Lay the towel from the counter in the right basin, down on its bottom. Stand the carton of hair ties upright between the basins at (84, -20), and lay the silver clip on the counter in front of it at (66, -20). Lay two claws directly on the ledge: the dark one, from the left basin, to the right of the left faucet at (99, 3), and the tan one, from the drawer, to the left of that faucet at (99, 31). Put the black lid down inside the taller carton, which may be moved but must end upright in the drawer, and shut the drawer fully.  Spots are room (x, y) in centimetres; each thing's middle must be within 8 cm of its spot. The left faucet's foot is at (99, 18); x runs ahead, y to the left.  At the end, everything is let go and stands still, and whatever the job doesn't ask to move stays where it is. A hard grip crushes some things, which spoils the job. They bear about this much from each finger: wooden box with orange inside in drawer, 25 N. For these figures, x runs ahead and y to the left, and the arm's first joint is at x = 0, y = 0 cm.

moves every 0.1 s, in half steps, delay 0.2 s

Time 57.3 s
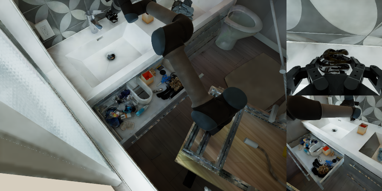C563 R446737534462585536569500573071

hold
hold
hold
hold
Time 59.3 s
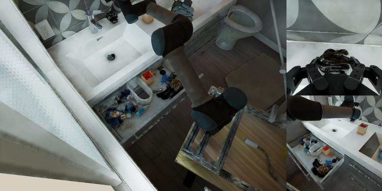C563 R446738534462585536569500573071

hold
R500500500500500500514
R500500500500500500506
R500500500500500500514
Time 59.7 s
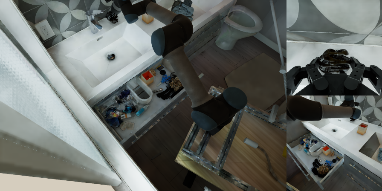C563 R446738534462585536569500573071

R500498500500500500514
R500498500500500500514
hold
R512474490
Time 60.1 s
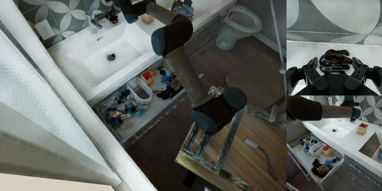C563 R446738534462585536569500573081

R525452481
R545414464500500500492
R562382450502500500492
R578360441502500502467
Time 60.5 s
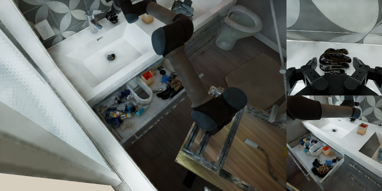C563 R447736533463586535569500572085

R564384450502500502467
R570380447502500502471
R564394450502500502461
R562400452502500500469
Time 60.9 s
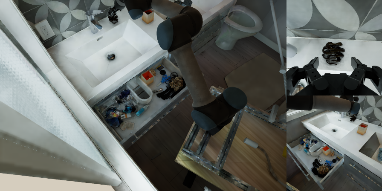C563 R456722526462586536569500572069

R545422464502500500485
R531446475500500500486
R519466487500500500493
R510478492
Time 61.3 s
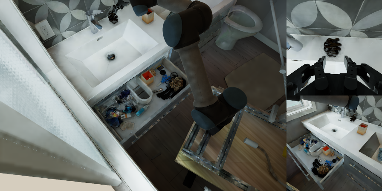C563 R461713522463585536569500572041

R506486496
R502488496
R502490498
R500494498
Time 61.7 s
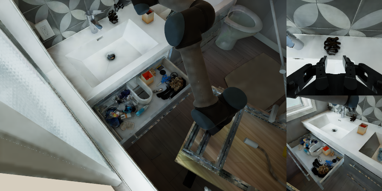C563 R463710521463586536569500572038

hold
hold
hold
hold
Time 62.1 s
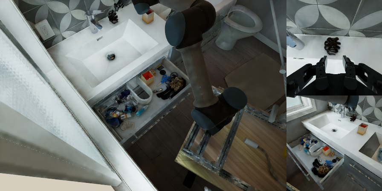C563 R463709520462585536569500572038

hold
R500502500
R504504494498504502500
R509506486494508502500
R513510476490516504500
R519512467486524505500
R528516455482532507500
R534520443478538509500
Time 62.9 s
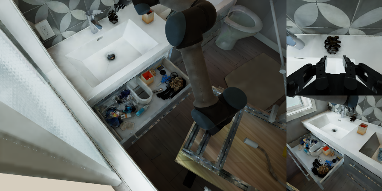C563 R464710519463586535572503569038

R541522431474546509500
R545526422470552509500
R551528410468558509500
R558532400466564509500
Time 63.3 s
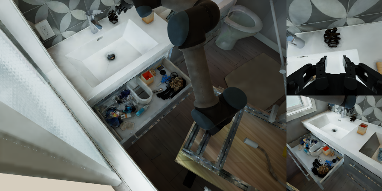C563 R468713513465588533581510558038

R566536390464570509500
R573538381462574509500
R577540373462578509500
R583542367462582507500
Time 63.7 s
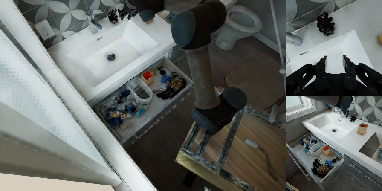C563 R475717502470591528592520533038

R587544359462584507500
R592546353464586505500
R596548350464588503500
R600548346466590501500
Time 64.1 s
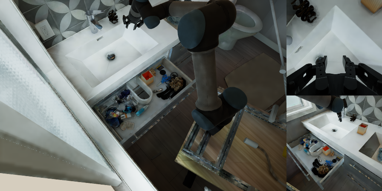C563 R486722484476595521596526493038

R602548344468590499500
R604548342470590497500
R604548342472588497500
R604548342474586495500
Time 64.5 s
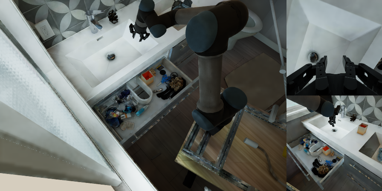C563 R497728468482597516588523459038

R604546346476584493500
R602544350478580493500
R600542356480578491500
R595540363482572491500
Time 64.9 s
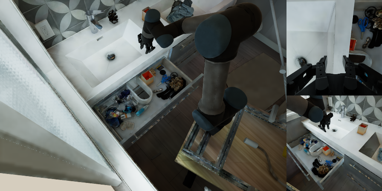C563 R511734447489599509565514425038

R589538371484568491500
R582536383486562491500
R574532395488556492500
R564528408490548492500
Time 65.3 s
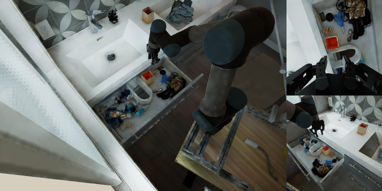C563 R522739431495600504540506408038

R555524422492540494500
R542518438494532494500
R532512455496522496500
R519508471498514498500
